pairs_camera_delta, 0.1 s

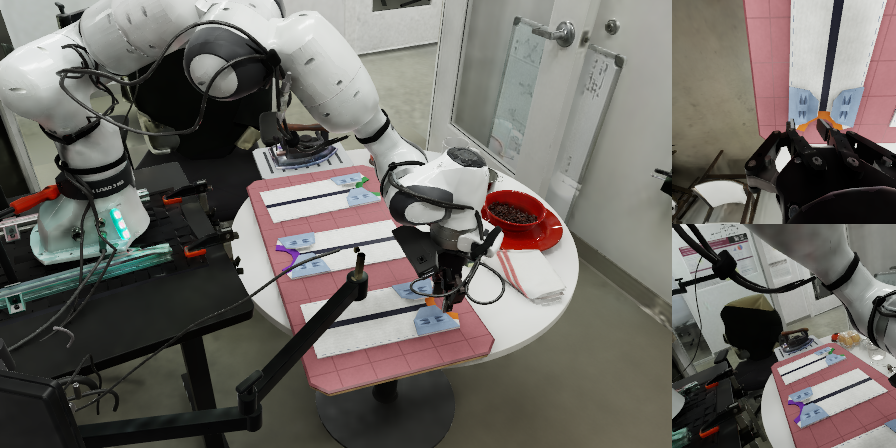R 221 156 1147, -1 80 60, -28 -57 77, 45. Camera 894, 0 -81 -59

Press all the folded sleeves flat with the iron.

position x=+2 y=-1 z=+1 rotation rx=+0.0 ry=-0.1 rz=-0.2 grip=-1
